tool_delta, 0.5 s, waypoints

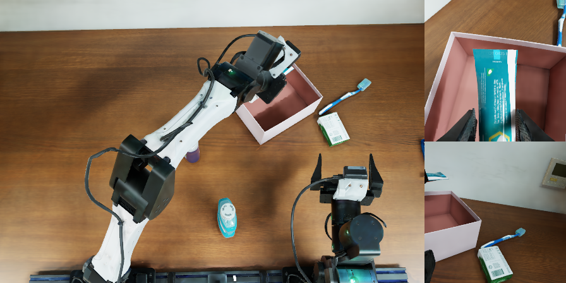R 280 727 249, 13 5 99, 96 -24 -11, 98. L 143 745 470, 46 73 51, 71 5 -71, 30. Camera 920, -1 93 37, 100 1 0

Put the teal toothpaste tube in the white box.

R500500500 L469528571484496513480
